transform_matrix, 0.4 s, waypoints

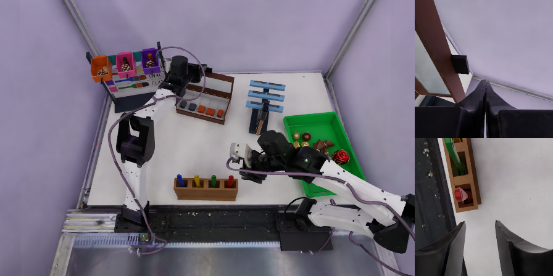R 139 -77 198, 17 69 -71, 98 -17 6, 38. L 598 65 235, 89 -30 -34, 32 -11 94, 0. Camera -157 29 973, 48 2 -88, 0 -100 -3
right matrix: 0.079 0.983 0.167 0.139 0.704 -0.174 0.688 -0.077 0.706 0.063 -0.706 0.198; gripper: 0.038
left matrix: 0.317 0.319 0.893 0.598 0.949 -0.113 -0.296 0.065 0.007 0.941 -0.339 0.235; gripper: 0.000

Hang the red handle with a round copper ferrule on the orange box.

right matrix: 0.023 0.999 0.034 0.121 0.710 -0.040 0.703 -0.062 0.704 0.008 -0.710 0.206; gripper: 0.040
left matrix: 0.314 0.312 0.897 0.598 0.950 -0.110 -0.294 0.065 0.007 0.944 -0.331 0.238
